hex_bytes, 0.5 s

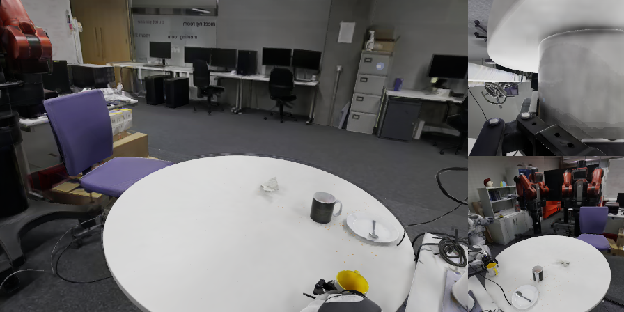R 350 625 585, 60 36 71, -76 0 65, 82. Camera 676, 2 38 92, 100 -5 0

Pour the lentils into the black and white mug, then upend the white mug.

64584D83A7F78027D985A
